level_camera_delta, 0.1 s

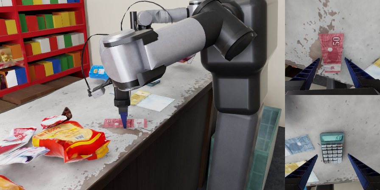R 28 422 1305, 0 100 0, 65 0 76, 102. L -60 455 848, 0 100 0, -1 0 100, 87. Camera 470, 0 39 92, 100 -1 0

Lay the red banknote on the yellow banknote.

R500500500500500500501 L500503500500500500499
